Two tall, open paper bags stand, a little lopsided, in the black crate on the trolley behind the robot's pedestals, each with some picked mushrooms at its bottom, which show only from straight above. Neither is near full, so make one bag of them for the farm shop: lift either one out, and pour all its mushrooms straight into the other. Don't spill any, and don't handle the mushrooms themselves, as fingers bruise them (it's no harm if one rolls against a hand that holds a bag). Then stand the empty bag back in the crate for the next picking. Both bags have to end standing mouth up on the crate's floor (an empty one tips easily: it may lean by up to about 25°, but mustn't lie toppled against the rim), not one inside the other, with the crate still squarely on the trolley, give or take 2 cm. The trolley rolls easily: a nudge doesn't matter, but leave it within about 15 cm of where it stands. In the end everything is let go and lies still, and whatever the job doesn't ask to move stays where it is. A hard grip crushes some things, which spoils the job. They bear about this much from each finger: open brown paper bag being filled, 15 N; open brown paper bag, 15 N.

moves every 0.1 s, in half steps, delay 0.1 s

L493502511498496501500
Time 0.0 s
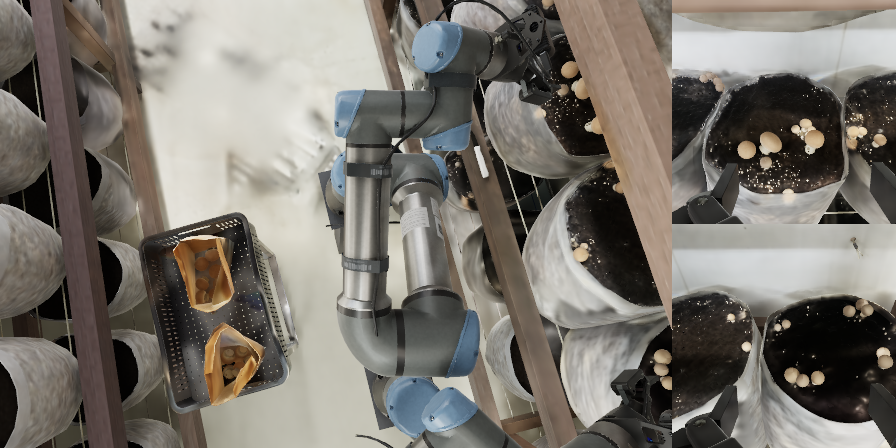C580 R643708205581554523527500404087 L608706357583553518521499402087

L475510543488484507500
L446522588472464514500
L409534630456444518500
L368544653445428522500
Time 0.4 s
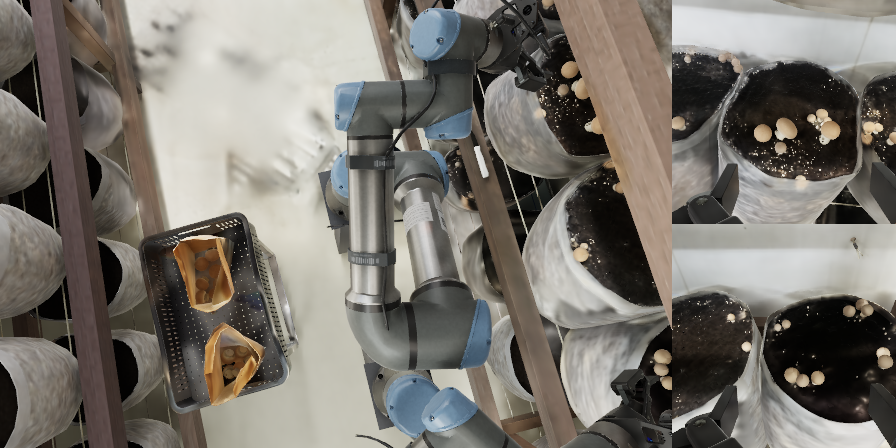C580 R643708205581554523527500404087 L602709366577559523535491407087

L322552663435414523500
L278558650426404523500
L239558626419394521500
L209554586415388518500
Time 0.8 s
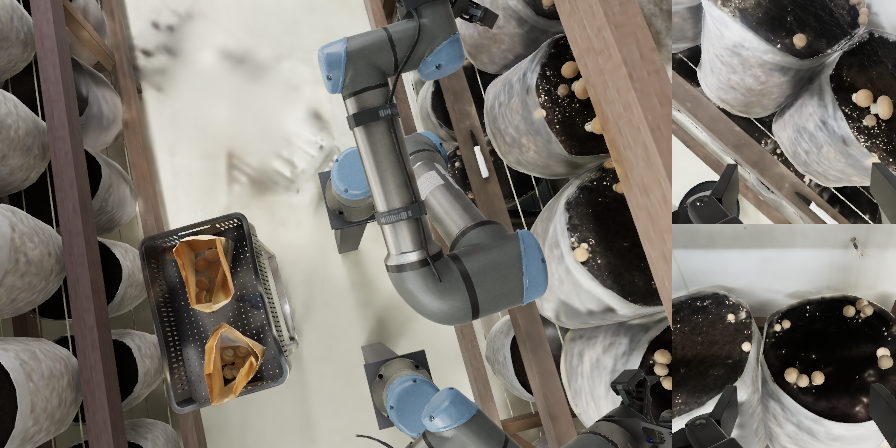C580 R643708205581554523527500404087 L568719394552581529580467449087

L192550538414384516500
L188542488414384514500
L199532441417390513500
L221522405420396509500
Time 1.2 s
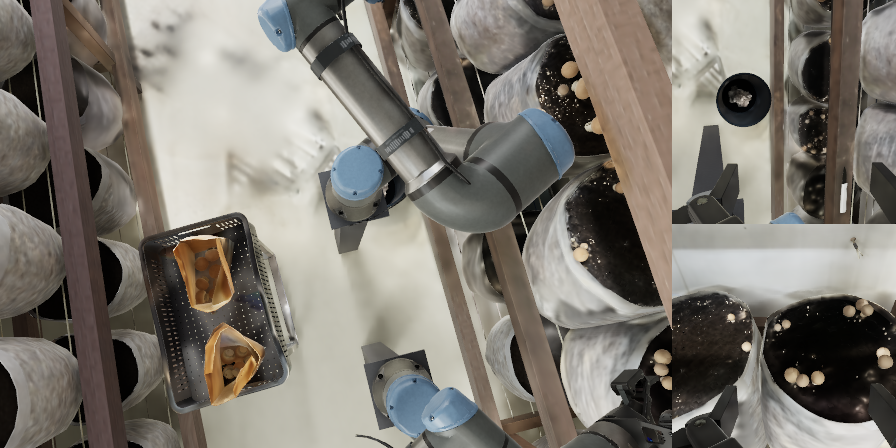C580 R643708205581554523527500404087 L513727400528596508590471533087

L250514375424406506500
L287506361431416504500
L326500361442430502500
L366498375452444501500
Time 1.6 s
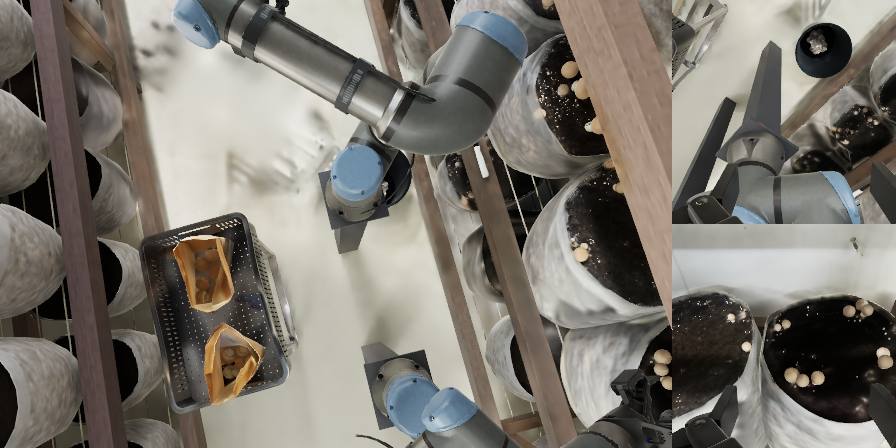C580 R643708205581554523527500404087 L469730378528594478555503584087

L405496399465458500500
L444498435478476499500
L476498472490490500500
L494500492
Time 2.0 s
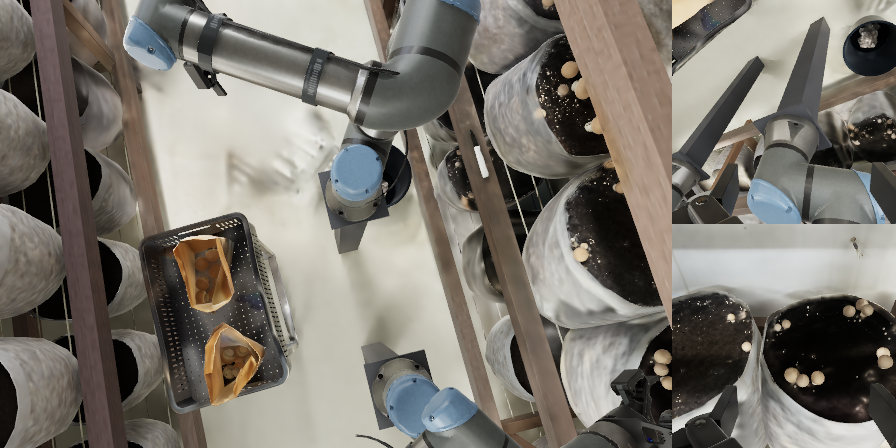C580 R643708205581554523527500404087 L452730361535588467533522592087

hold
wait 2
R495498513504496501500
R478492546512484503500
R450480595523468508500
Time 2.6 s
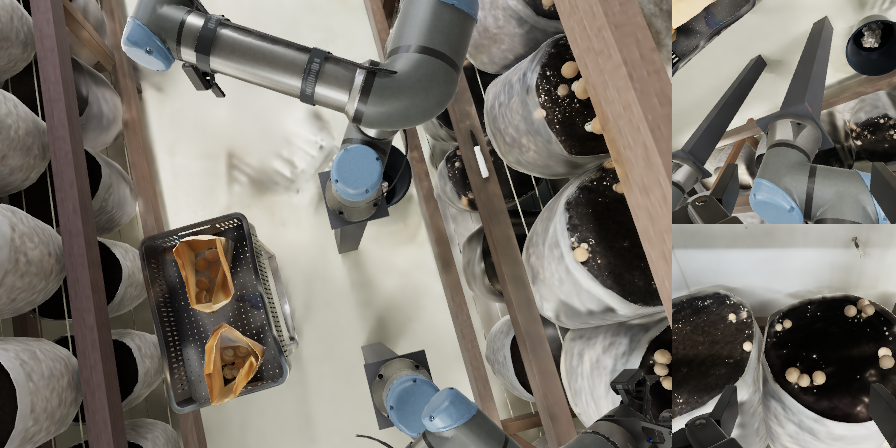C580 R642708206581554525528502404087 L452729361535587466533523592087

R415466636534452512500
R374452661542438521500
R335442663547428528500
R295432648545418534500
